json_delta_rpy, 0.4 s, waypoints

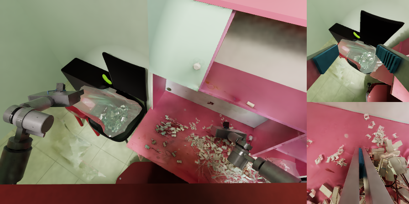R 394 -403 21, 57 -12 -82, -21 -98 0, 0. L 468 373 291, 74 0 -67, 1 -100 1, 74. Base. Camera 60 -1 845, 54 -1 -84, -1 -100 0

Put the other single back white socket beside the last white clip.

{"right": {"position": {"x": 4.2, "y": 0.0, "z": -0.3}, "rotation": {"roll": 0.1, "pitch": -0.1, "yaw": 13.3}}, "left": {"position": {"x": -0.1, "y": 0.2, "z": -0.3}, "rotation": {"roll": -0.1, "pitch": -0.1, "yaw": -0.3}}}
